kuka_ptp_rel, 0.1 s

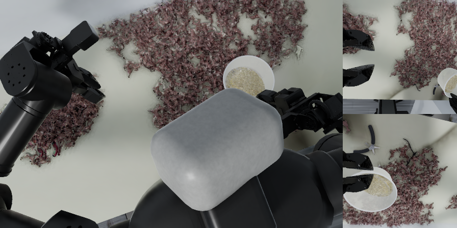R joints 63 -34 -17 -154 48 10 57, 209 -242 132, 40 26 -88, 90 10 43, 8. L joints -49 48 -53 -116 -7 72 -94, 370 164 187, -24 -37 -90, -94 -15 31, 32. Camera 85 64 1162, 17 -6 -98, -34 -94 0

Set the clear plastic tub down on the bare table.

R: PTP_REL {A1 -6.11, A2 -1.77, A3 6.18, A4 0.55, A5 1.98, A6 0.70, A7 2.93}
R: GRIP(0.0)
L: PTP_REL {A1 -2.58, A2 -4.03, A3 -2.77, A4 3.58, A5 0.34, A6 -0.30, A7 -0.37}
L: GRIP(31.4)
